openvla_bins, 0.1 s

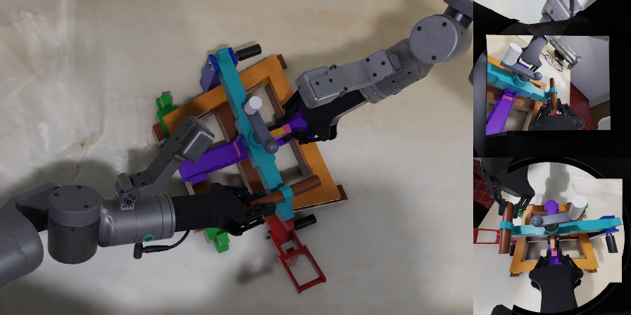R 76 -43 835, -71 40 58, -40 -91 14, 21. L 38 63 755, 89 -6 44, 41 51 -76, 17. Camera 848, 18 -23 -96

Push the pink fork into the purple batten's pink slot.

127 128 128 128 129 128 8 128 128 128 128 128 128 14
